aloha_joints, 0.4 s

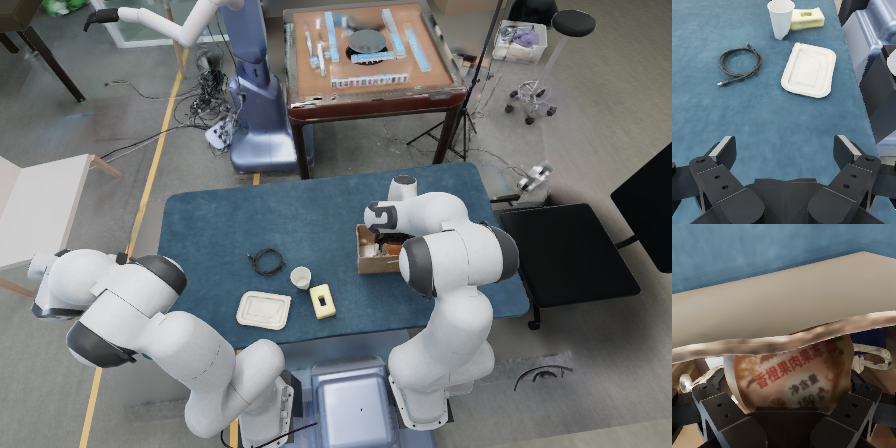R joints 2 11 -3 -137 4 132 -34, 429 -248 84, -27 4 -96, -24 -97 3, 85. L joints 36 19 19 -112 -30 89 111, 348 547 197, 1 -71 -71, -100 -2 0, 85. Camera -101 -3 1233, 50 -3 -86, -11 -99 -3
[0.634, 0.328, 0.330, -1.959, -0.516, 1.557, 1.939, 1.00, 0.039, 0.194, -0.049, -2.394, 0.069, 2.311, -0.601, 0.99]

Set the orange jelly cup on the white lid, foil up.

[0.634, 0.328, 0.330, -1.959, -0.516, 1.557, 1.939, 1.00, 0.036, 0.205, -0.050, -2.376, 0.079, 2.302, -0.609, 1.00]
